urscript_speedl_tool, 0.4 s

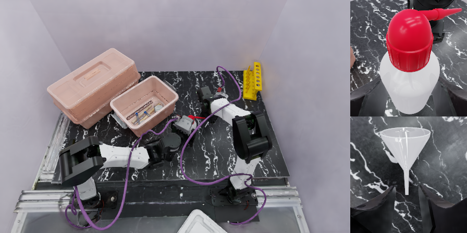R 196 850 536, 32 85 42, 81 -1 -59, 34. L 75 736 416, 53 14 84, 85 -3 -53, 57. Camera 897, 1 84 54, 100 -2 0

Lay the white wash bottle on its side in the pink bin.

speedl(in_tool([-0.001, 0.001, -0.001, 0.00, -0.01, -0.01]), a=5) # right
rq_move(160) # right
speedl(in_tool([0.101, -0.066, -0.008, -0.01, -0.09, -0.09]), a=5) # left
rq_move(115) # left
